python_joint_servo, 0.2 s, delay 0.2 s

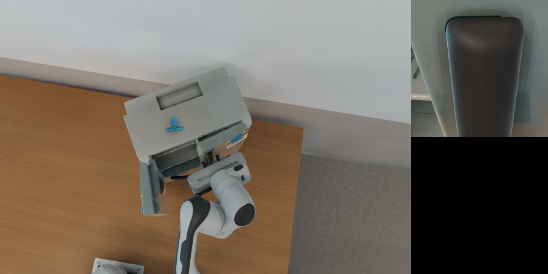R joints 63 -59 -81 -112 -20 127 -10, 528 -307 453, 58 45 -67, 61 -80 -1, 44. Camera 317 -326 1740, 22 4 -97, 20 -98 0
arm.servo_j([1.101, -1.021, -1.406, -1.948, -0.347, 2.210, -0.167])
arm.gripper.move(0.044)

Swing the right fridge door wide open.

arm.servo_j([1.097, -1.008, -1.405, -1.948, -0.339, 2.215, -0.174])
